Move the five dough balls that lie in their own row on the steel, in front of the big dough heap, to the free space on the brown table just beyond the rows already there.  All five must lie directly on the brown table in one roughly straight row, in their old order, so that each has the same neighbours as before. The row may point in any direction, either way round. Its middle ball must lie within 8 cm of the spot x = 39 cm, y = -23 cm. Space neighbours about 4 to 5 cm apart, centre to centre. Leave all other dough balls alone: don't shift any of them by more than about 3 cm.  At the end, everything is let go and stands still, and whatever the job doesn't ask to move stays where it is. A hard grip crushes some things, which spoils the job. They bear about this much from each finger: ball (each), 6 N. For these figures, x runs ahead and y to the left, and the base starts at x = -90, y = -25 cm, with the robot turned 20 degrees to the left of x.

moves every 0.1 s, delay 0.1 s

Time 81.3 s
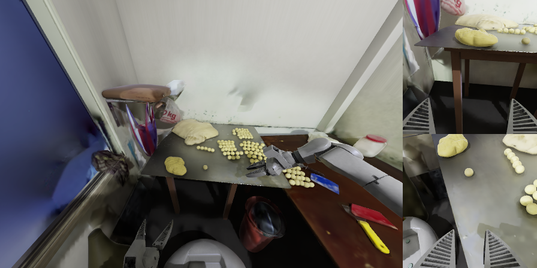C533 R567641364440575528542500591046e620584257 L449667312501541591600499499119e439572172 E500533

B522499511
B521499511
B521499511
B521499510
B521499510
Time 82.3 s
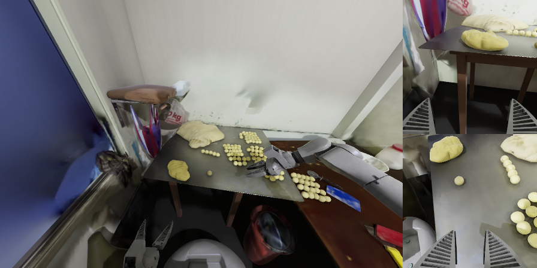C532 R566637360440575529543500590046e617579251 L448663310503541591600499497119e435568170 E500533

B521499511
B521499511
B521499511
B522499510
B522499511
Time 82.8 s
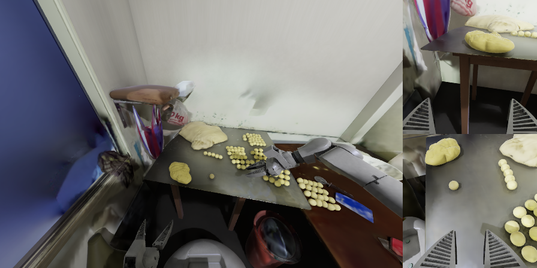C533 R568636359440575528542500591046e621578251 L450661308502541591600499499119e439566168 E500533

B522499511
B522499511
B522499511
B521499511
B521499510
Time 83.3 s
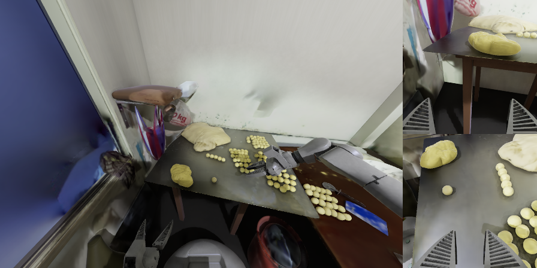C533 R571637359440575528542500591046e623580251 L453663309502541591600499498119e441568169 E500533

B521499511
B522499511
B522499511
B522499511
B522499511
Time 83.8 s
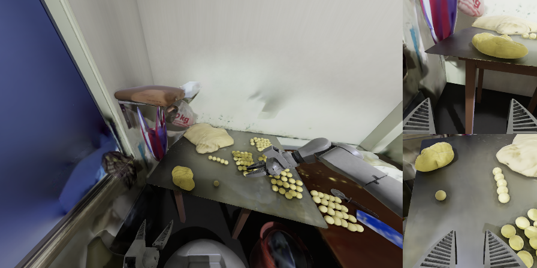C533 R567640360440575528543500590046e620582252 L449666310502541591600499498119e437571170 E500533

B522499510
B522499510
B521499511
B521499511
B521499511
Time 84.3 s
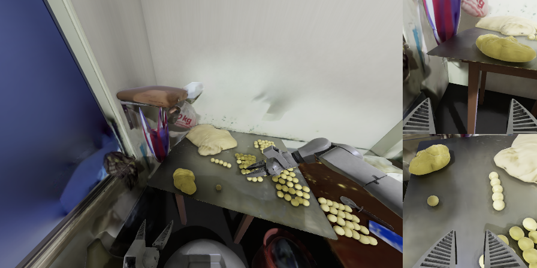C533 R568638361440575528542500591046e621580254 L450664310502541591600499499119e439569170 E500533

B522499511
B522499510
B522499511
B522499511
B522499511
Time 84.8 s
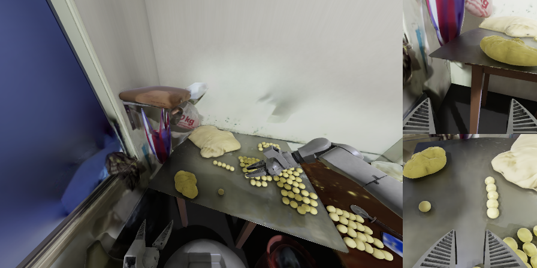C533 R566639362440575528541500591046e620581255 L449665310501541591600499499119e439570170 E500533

B522499511
B521498511
B521498510
B521498510
B522499511
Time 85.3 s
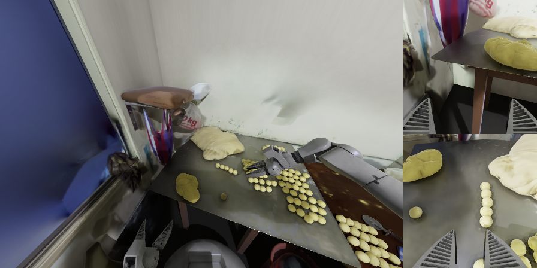C533 R568639363440575528542500591046e621581256 L450664312502541591600499499119e439569172 E500533

B517499508
B512500505
B507500502
hold
hold
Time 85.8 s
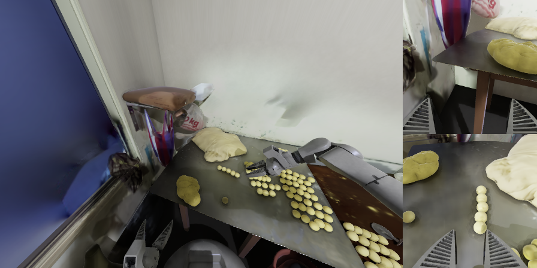C533 R570637359440575528542500591046e623579252 L452663307502541591600499499119e442568167 E500533

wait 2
R497504503
R495508507
R494509510
R494508512e503494510
R494508511500499500500e504492511
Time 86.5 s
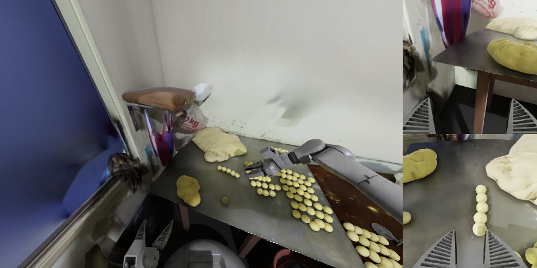C533 R567641361440575527541501591046e622581254 L452663307502541591600499499119e442568167 E500533

R501503511
R498502512
R495507510
R493508510501499500500e498499510
R493507511e498498510
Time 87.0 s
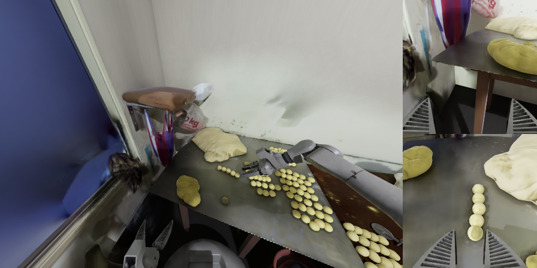C533 R565646365440575526540501591046e621580258 L452663307502541591600499499119e442568167 E500533

R496505513
R496504510
R495507506
R494511505
R494512503e498500505
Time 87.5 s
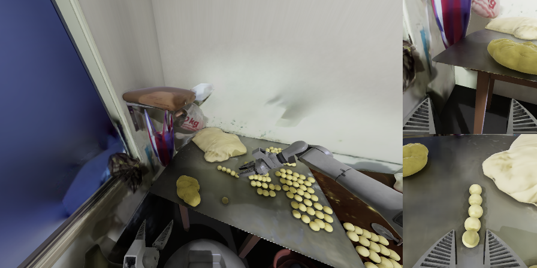C533 R562650368440575526540500592046e619581262 L452663307502541591600499499119e442568167 E500533

R495511503e499499504
R499510504
R498507503
R498506501
R499507501
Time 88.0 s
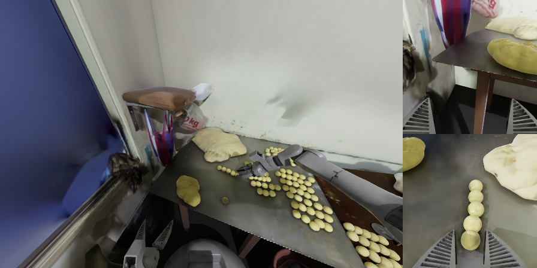C533 R561655369439575526540500592046e618582263 L452663307502541591600499499119e442568167 E500533

R499507500500499500490
R499504501500499500490
R499501501500500500486
R499500500500500500491
hold
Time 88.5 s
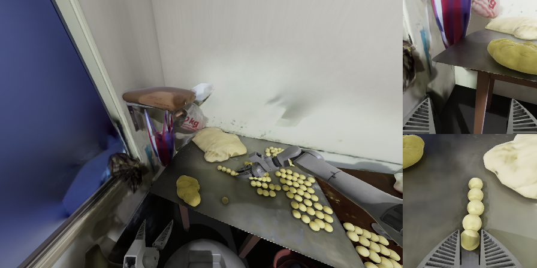C533 R560657370439575526540500592028e617582263 L452663307502541591600499499119e442568167 E500533

hold
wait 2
R502494499
R503488498
R514471493
R524457487e526471489
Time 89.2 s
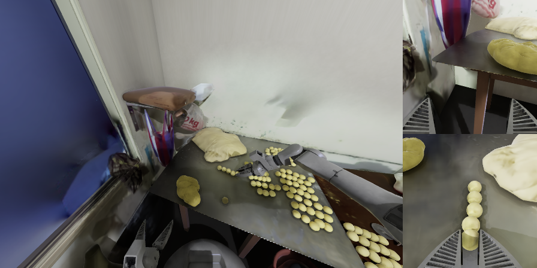C533 R561652370439575527540500592026e618581263 L452663307502541591600499499119e442568167 E500533

R519474490e520477492
R510495495
R501501497
hold
hold
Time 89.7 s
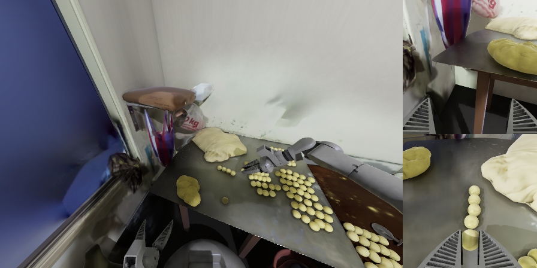C533 R567644367439575526540500592026e624574261 L452663307502541591600499499119e442568167 E500533

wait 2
R503499505501502500500e500500500
R514496518502507500500e500500500
R530491534504514501500e499501500
R549486548506522502500e499502500
R569485554506528502500e499502498
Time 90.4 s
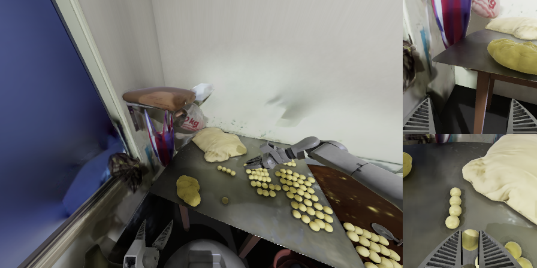C533 R576640378444573539553496585026e624574261 L452663307502541591600499499119e442568167 E500533

R589485552506533502500e499502498
R609484546506537502500e499502497
R625490531504539503500e499502496
R637494512503541503500e499502496
R643500490502543503500e500502494
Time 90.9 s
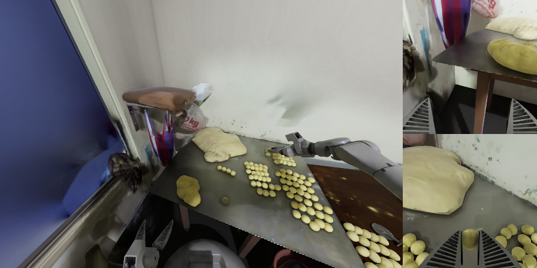C533 R630629403479564574593491535026e624575260 L452663307502541591600499499119e442568167 E500533

R640511466499543504500e500502493
R632520444496541505500e500502494
R617525429495538506500e501501494
R598530420494535506500e501501493
R579532417493531506500e501501493
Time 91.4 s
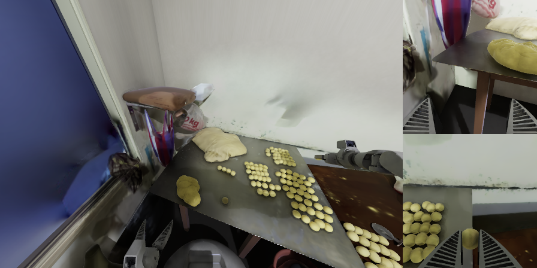C533 R700632381530566569592498462026e625575257 L452663307502541591600499499119e442568167 E500533

R560531421493526506500e501500494
R542528431494520506500e501500495
R527522447496515505500e500501496
R513515468497509503500e500501497
R504508487499503501500e500501499
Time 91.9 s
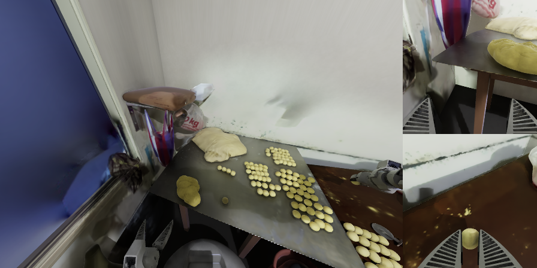C533 R725644349547574547571500430026e625575254 L452663307502541591600499499119e442568167 E500533

R501502497
hold
hold
hold
R502505502
R504510505
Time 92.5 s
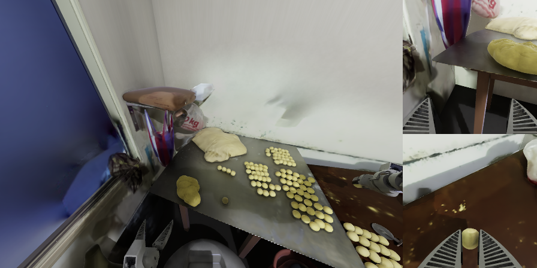C533 R726646347547575546570500429026e625575254 L452663307502541591600499499119e442568167 E500533

R506511507
R507507509
R507507509
R506503507
R505504506
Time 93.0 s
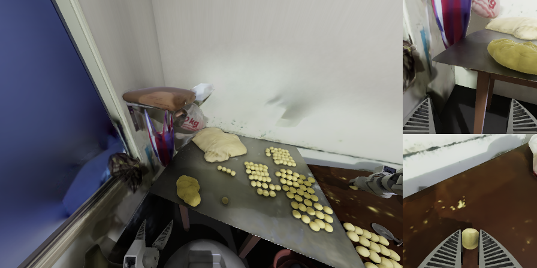C533 R728653349547575546570499429026e624575260 L452663307502541591600499499119e442568167 E500533

R504509505
R503508505
R502505505
R502505504
R501504503
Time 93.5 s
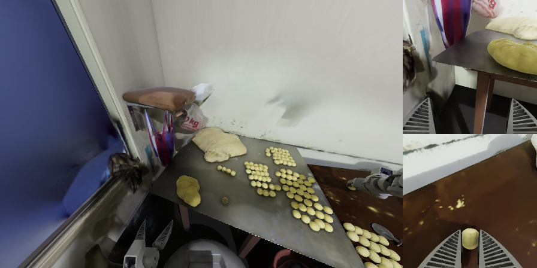C533 R729657350547575546570499429026e622575265 L452663307502541591600499499119e442568167 E500533

R500502503
R500501502500500500521
R499501501500500501521
R500499501500500500511
hold
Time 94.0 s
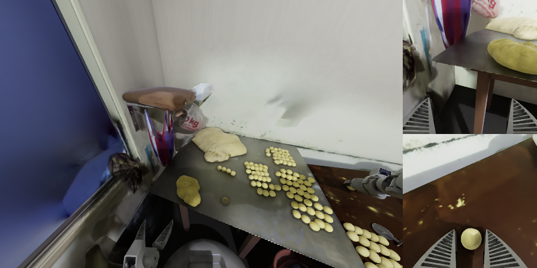C533 R729658351547575546570500429045e622574266 L452663307502541591600499499119e442568167 E500533

hold
hold
R498490497
R497479496
R491463491
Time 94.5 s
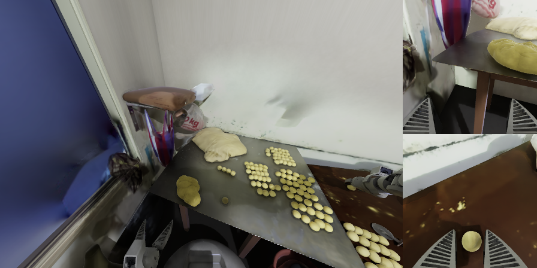C533 R729654351548575547570500428045e623574264 L452663307502541591600499499119e442568167 E500533

R487452486
R489474487
R494499493497498500500
R498503498
hold
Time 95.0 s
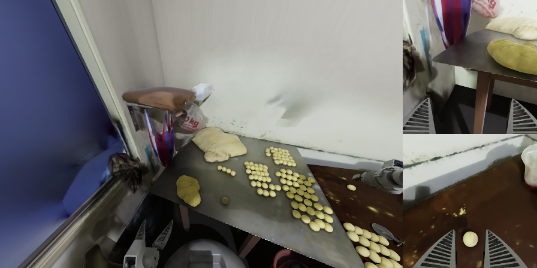C533 R726641347547575546570499429045e626574254 L452663307502541591600499499119e442568167 E500533

R499499502
R498500502
R499499501
R499500501
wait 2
R496498507501499500500e499501500
R487494524502494498500e499502502
R472489548503487497500e498502505
R456484568505480495500e497502508
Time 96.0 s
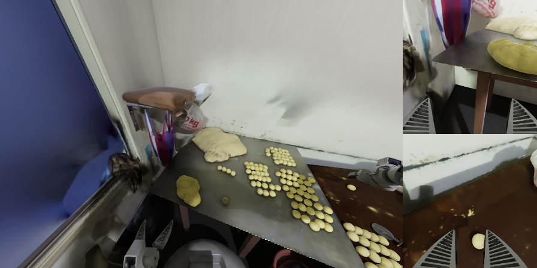C533 R721640353544574550575500434045e626574254 L452663307502541591600499499119e442568167 E500533

R438476583507474494500e497502510
R415477589506468494500e496502511
R393477587506464494500e497500513
R372479579506460495500e497500512
R355486561504457496500e497500512
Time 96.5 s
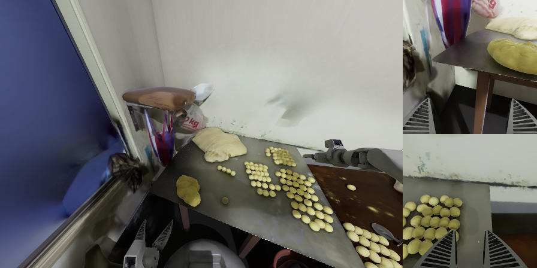C533 R675634394515567573599496484045e624575259 L452663307502541591600499499119e442568167 E500533

R347492538502455496500e497499512
R347499512500455497500e498498511
R354505487498456497500e499498510
R369509467497459497500e499498508
R388512453495462498500e499497507
